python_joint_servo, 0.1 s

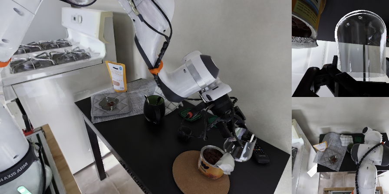R joints 2 40 -25 -105 -59 144 118, 608 -351 97, 3 -75 -66, 100 7 -4, 78. Camera 112 -426 507, 54 65 -54, 77 -64 0
arm.servo_j([0.031, 0.691, -0.431, -1.834, -1.037, 2.509, 2.059])
arm.gripper.move(0.078)

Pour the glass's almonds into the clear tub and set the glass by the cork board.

arm.servo_j([0.026, 0.722, -0.438, -1.809, -1.053, 2.545, 2.096])
arm.gripper.move(0.044)
